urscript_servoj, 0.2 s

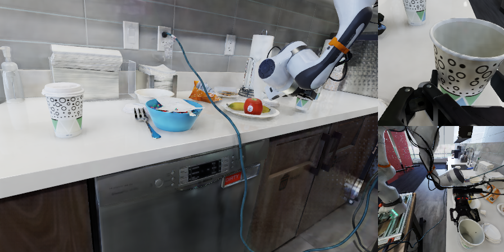R joints -15 23 0 -125 -78 107 -34, 445 -356 73, -25 -91 -35, -96 26 0, 70. Camera 254 735 247, 56 -75 -35, -78 -62 9
servoj([-0.2553, 0.3936, -0.0077, -2.1741, -1.3683, 1.8655, -0.5972])
rq_move(53)

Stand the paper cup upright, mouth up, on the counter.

servoj([-0.2570, 0.4166, -0.0080, -2.1673, -1.3743, 1.8743, -0.5811])
rq_move(55)
